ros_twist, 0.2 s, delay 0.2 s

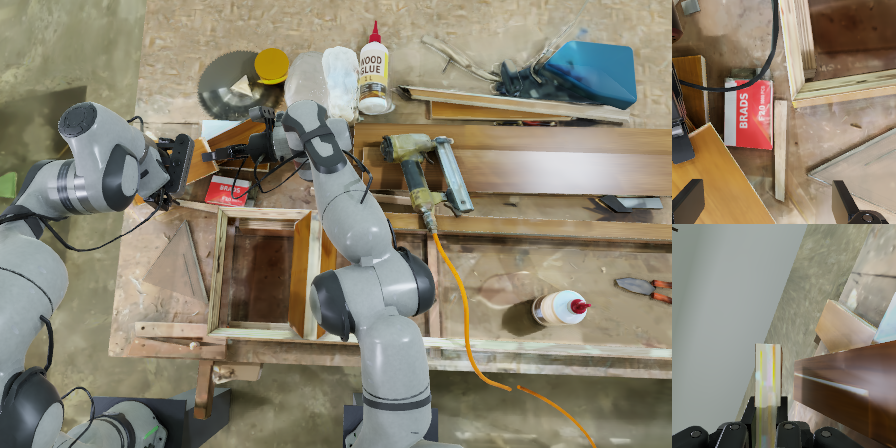R 661 143 113, -11 98 -19, 36 -14 -92, 16. L 562 176 202, -3 -20 -98, -99 14 1, 88. Camera 244 -185 1323, 21 1 -98, 3 -100 0

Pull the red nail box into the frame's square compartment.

right_twist: {linear: {x: 0.129, y: 0.034, z: 0.030}, angular: {x: 0.00, y: 0.03, z: -0.22}}
right_gripper: {position: 0.000}
left_twist: {linear: {x: 0.039, y: -0.049, z: -0.124}, angular: {x: 0.00, y: 0.00, z: 0.00}}
left_gripper: {position: 0.088}
